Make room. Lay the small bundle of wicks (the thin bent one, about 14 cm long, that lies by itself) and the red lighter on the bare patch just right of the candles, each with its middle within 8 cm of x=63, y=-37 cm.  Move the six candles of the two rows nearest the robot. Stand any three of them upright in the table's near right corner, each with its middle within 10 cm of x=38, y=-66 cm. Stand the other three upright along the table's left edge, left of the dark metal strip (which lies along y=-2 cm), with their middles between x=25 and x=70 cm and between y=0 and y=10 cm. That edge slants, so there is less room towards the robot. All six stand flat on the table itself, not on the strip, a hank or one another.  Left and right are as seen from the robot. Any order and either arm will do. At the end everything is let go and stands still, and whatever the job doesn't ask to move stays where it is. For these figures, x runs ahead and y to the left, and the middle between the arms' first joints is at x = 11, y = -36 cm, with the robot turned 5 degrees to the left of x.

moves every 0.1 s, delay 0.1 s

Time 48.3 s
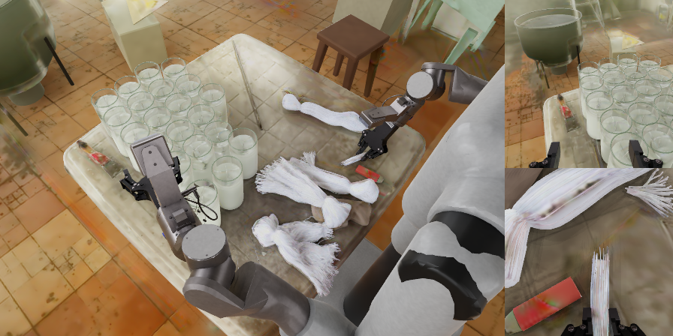C555 R578709406456587477455501589016e681634393 L446634346450528582586503552070e543661266

R480459507
R482464507
R489479504
R495491502
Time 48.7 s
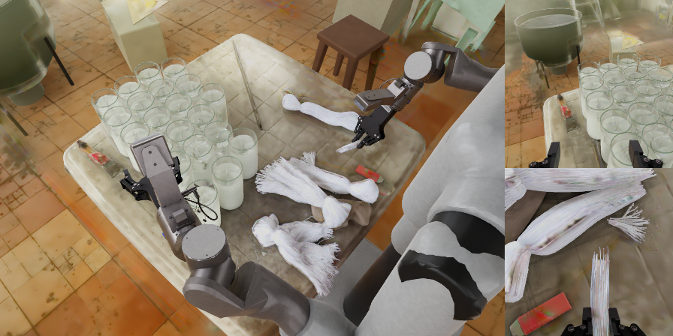C555 R572696408456587477455500589016e678634398 L446634346450528582586503552070e543661266

hold
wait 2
R491499501500498500490
R483499504
R467500509500496501490
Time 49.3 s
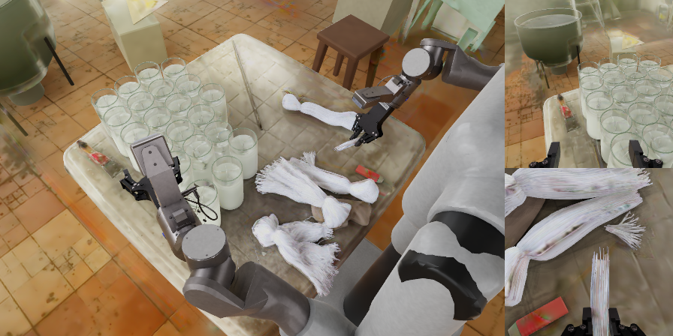C555 R570695408456587477454500589016e675635400 L446634346450528582586503552070e543661266

R455500511500494501490e457511529
R443498515501493501490e444509535
R437497517501492501490
R434497517501492501490
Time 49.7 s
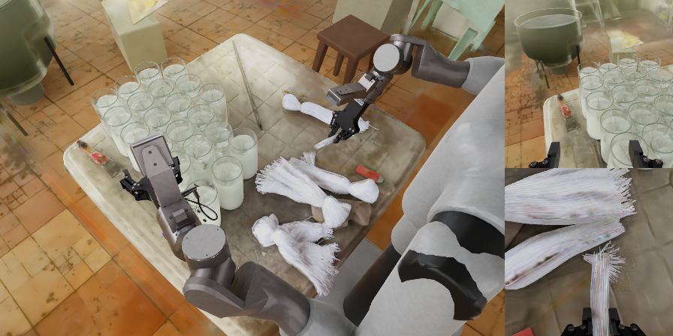C555 R553696412458587473447501585016e658639410 L446634346450528582586503552070e543661266

R434497516501492501490
R441501514501493501490e439491520
R448506512501494501490e445486517
R463517512501495500490
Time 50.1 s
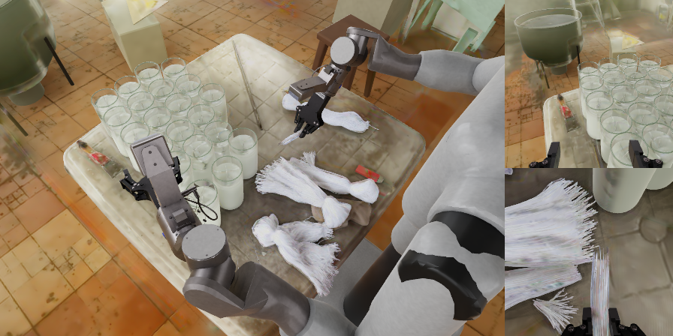C555 R529697417461586468438500578016e634640417 L446634346450528582586503552070e543661266

R471524507500496500490
R484529504
R491528501
R497522501e493497501
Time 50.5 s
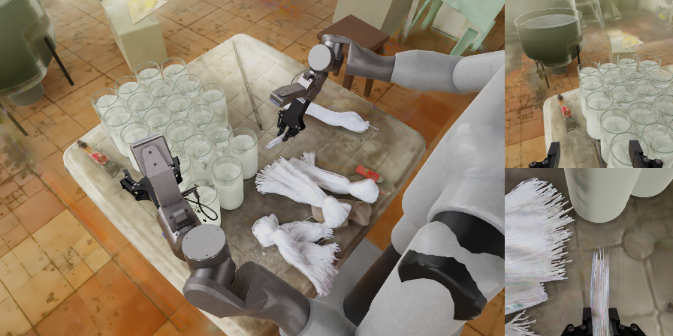C555 R519706420462586467434500575016e621639417 L446634346450528582586503552070e543661266

R499516499e496496503
R501509502501499499518
R501504501501500500518
R499501500500500500515
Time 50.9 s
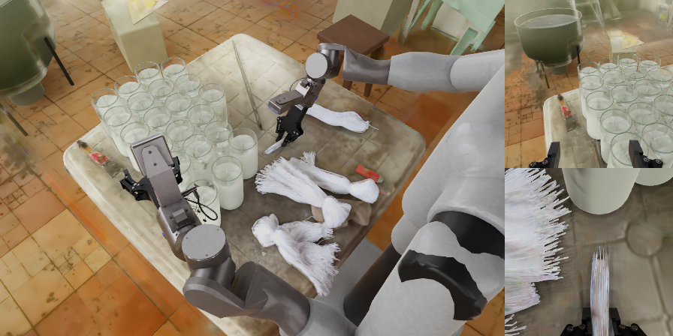C555 R519712420462587467434500575024e620639417 L446634346450528582586503552070e543661266

hold
hold
hold
hold
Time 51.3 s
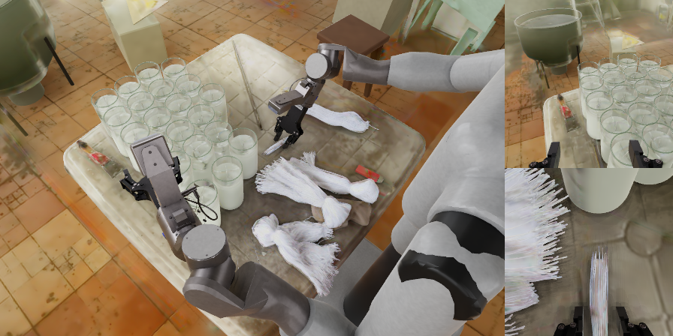C555 R519712420462587467434500576033e620638418 L446634346450528582586503552070e543661266

R501489498500498500500
R503478498500497500500
R509461498500490501500
R516451496500483501500
R526458494501473502500e509471523
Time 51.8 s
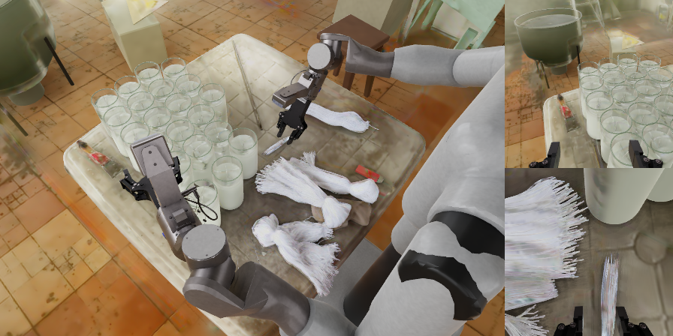C555 R522701417467586462427502568033e621635421 L446634346450528582586503552070e543661266

R533471490500466502500e506464525
R540488492500464500500
R539496493501463500500
R541502494501463499500
